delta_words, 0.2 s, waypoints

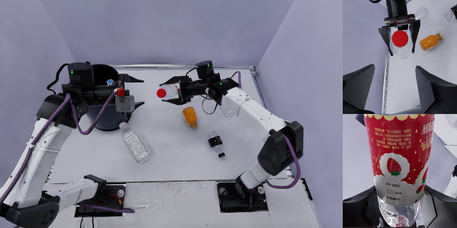R -22 559 442, -84 48 24, 14 63 -76, 52. L -98 469 369, 91 28 30, 2 69 -72, 65. Camera 856, 1 85 52, 100 -1 0

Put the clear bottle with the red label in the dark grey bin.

R up 3 tipaway 1 close 41 L right 3 down 3 near 3 tipnear 2 cw 1 open 1
